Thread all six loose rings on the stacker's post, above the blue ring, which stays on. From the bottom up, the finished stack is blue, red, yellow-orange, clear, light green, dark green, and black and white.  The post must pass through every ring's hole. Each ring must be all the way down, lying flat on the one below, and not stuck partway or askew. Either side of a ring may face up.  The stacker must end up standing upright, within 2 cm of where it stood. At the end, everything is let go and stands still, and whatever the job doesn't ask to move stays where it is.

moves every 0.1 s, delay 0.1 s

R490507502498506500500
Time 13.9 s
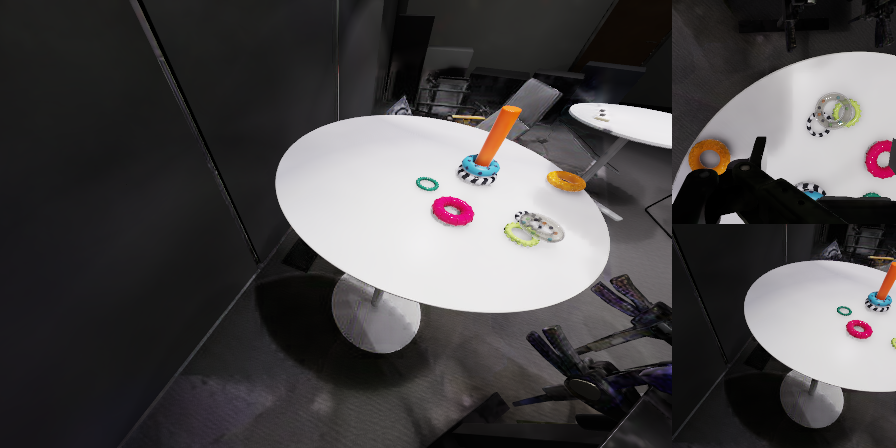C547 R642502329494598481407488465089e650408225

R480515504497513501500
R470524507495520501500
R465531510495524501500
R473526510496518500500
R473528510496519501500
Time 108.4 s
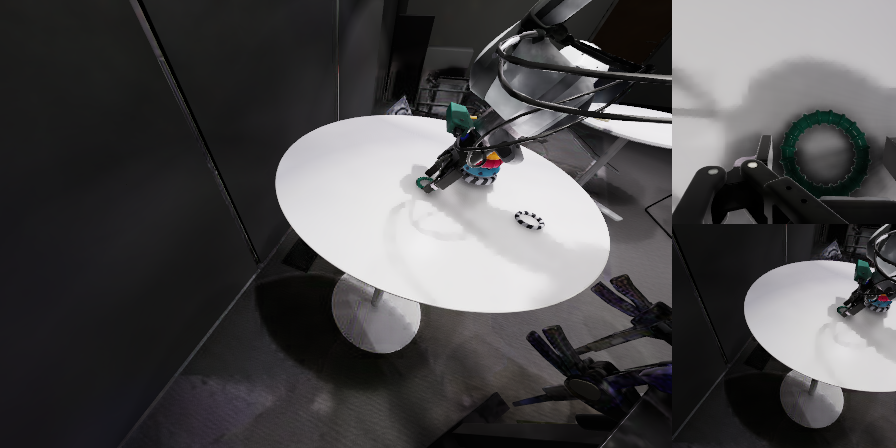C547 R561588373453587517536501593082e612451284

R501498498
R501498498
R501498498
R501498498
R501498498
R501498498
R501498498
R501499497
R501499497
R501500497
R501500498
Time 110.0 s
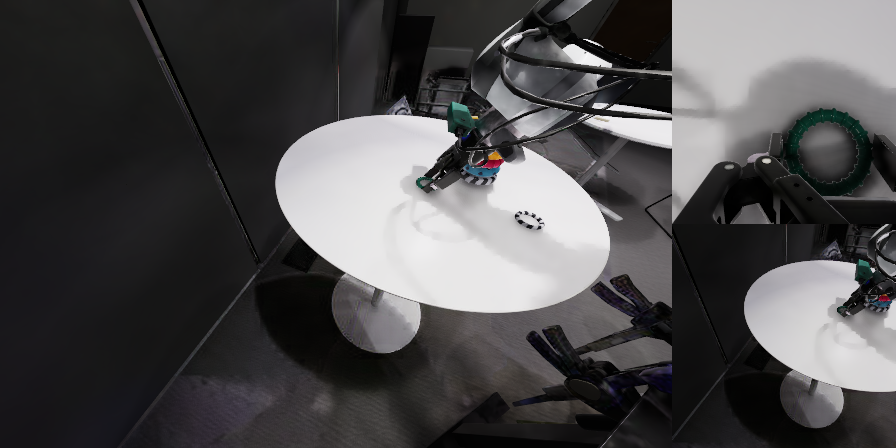C547 R562588372453587517535500594065e612450283

R500501500500500500480
R500501500500500500480
R499500501500500500480
R499500501
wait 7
R499491501
R500482501
R500467500500497500490
R501455498499495500490
R504442495498490499490
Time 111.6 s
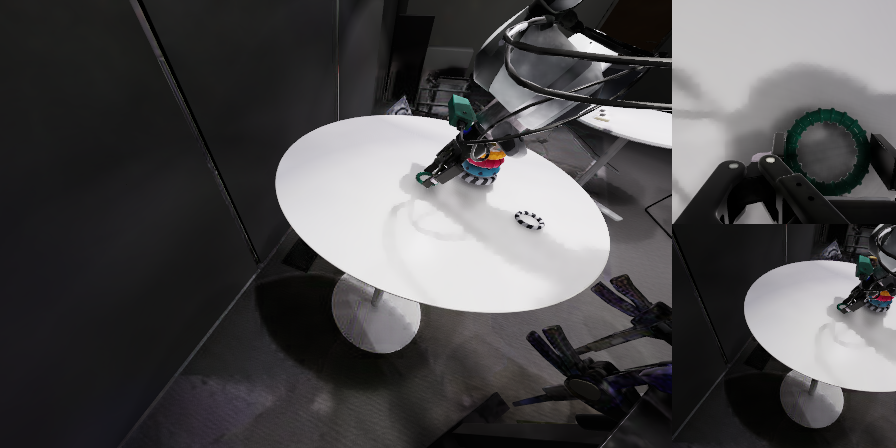C547 R561581374452586518533499594065e613446281

R507433493498487499490
R512428492498485499490
R515426491497485499490
R521428492497484498490
R525431494498484498490
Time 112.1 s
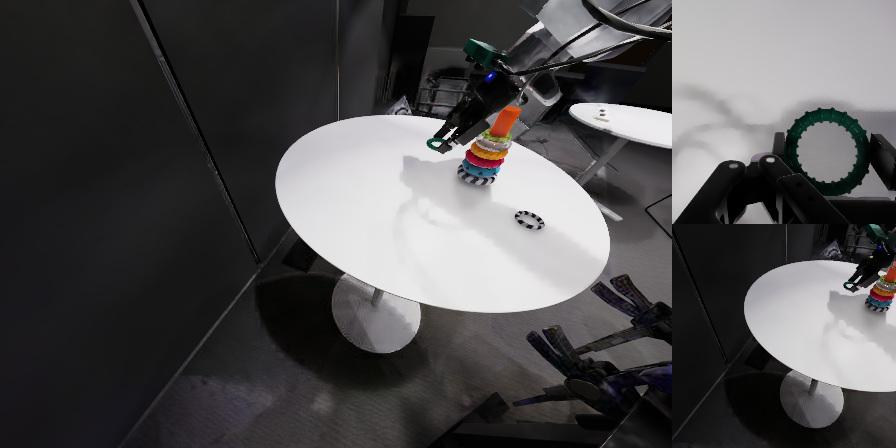C547 R563554375449586508513499599065e618435274

R535438498498484498490
R543444503498484498490
R548461509499485498490
R550475513499486498490
R547488514499487498490
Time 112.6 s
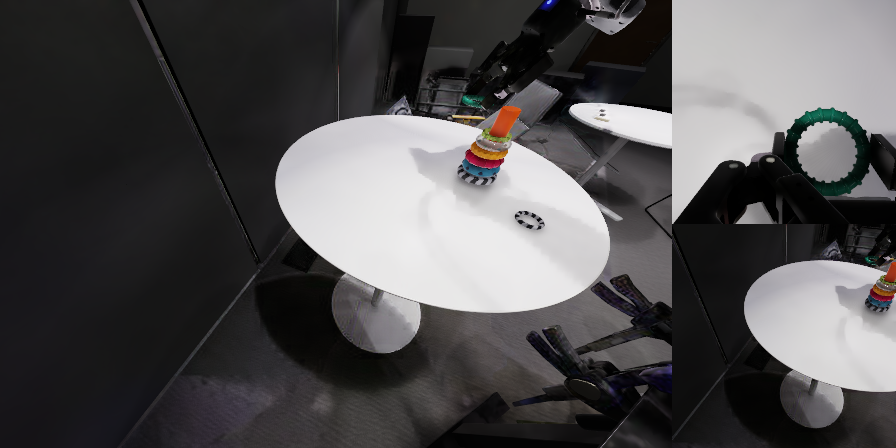C547 R577532376449586497495500600065e626427269

R546500514500487498490
R542507516500487498490
R535511516500489498490
R530515516499491498490
R526515515499492497490
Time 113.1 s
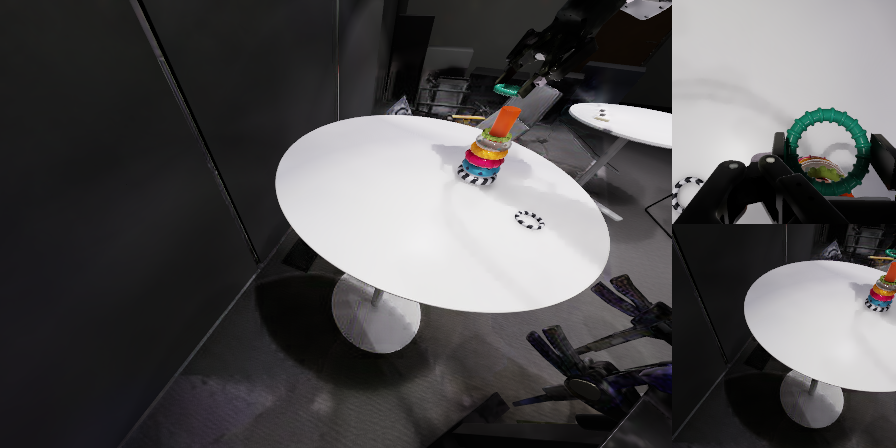C547 R592531378449585491482500598065e631428272

R522515514499493497490
R517513512500494497490
R513513511500496498490
R512514510500497498490
R511514509499498498490
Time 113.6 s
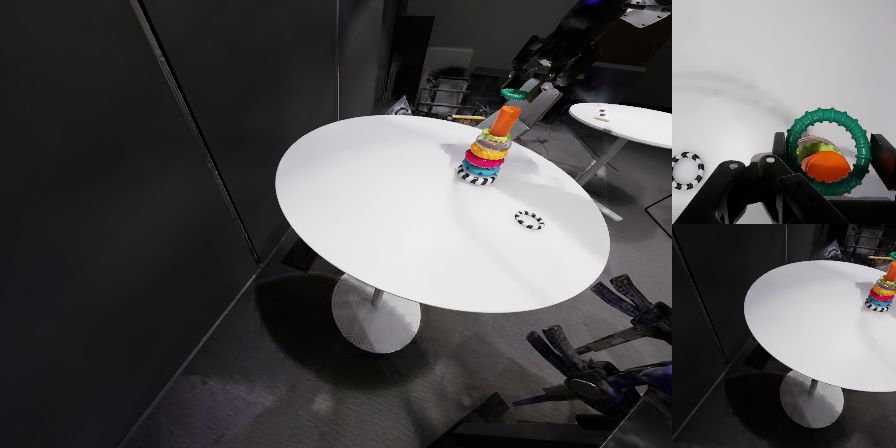C547 R597533380450586489477499597065e633431276

R510513509499498498490
R509514508499498498490
R509514508
R508513508
R507512508
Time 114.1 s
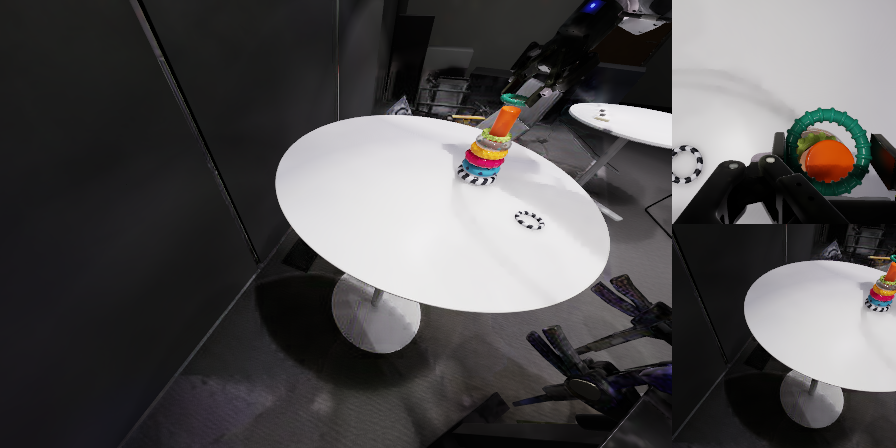C547 R599536380450586488477500597065e633432277

R506510508
R505508508
R505507508
R505507507
R505507506
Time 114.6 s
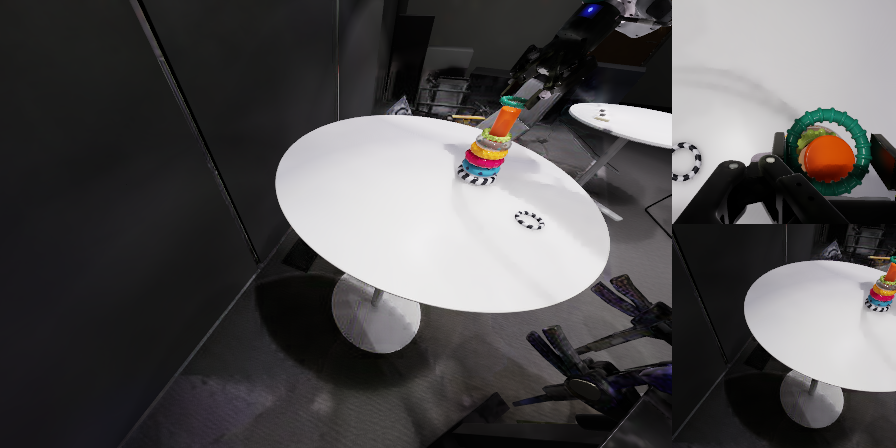C547 R600537381450586488476500597065e633433278

R503505504
R501503502
hold
R498499499
R499498499
